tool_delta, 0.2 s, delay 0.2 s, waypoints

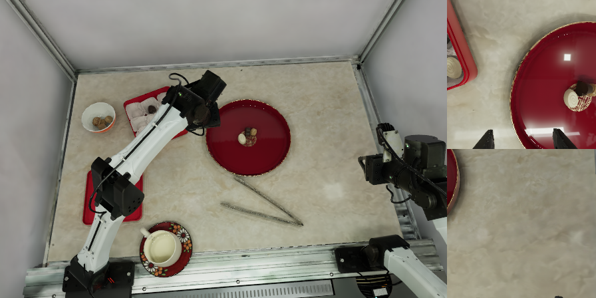R 397 720 280, -10 78 62, 99 1 15, 44. L -58 782 434, 9 93 35, 98 -14 12, 47. Camera 927, 0 92 40, 100 0 0

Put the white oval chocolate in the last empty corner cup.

R499500501500500500500 L479541526499510505501
